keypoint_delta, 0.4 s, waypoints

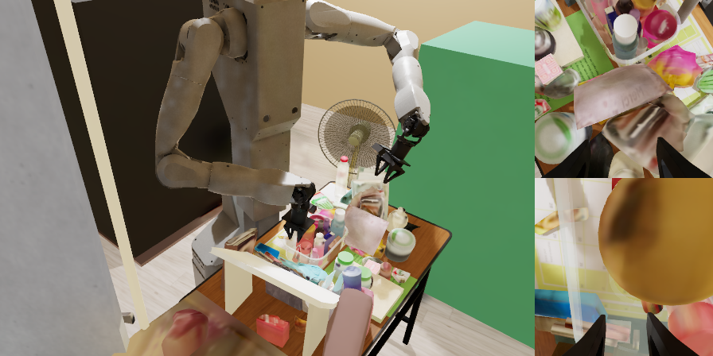R 100 1084 1195, -10 99 -1, 83 8 -56, 30. L 410 882 1296, -47 86 -18, -36 0 93, 49. Base. Camera 1165, 0 57 83, 100 0 0

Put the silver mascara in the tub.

R492447489533507494522496494 L499500499503499496499499504 B500500500
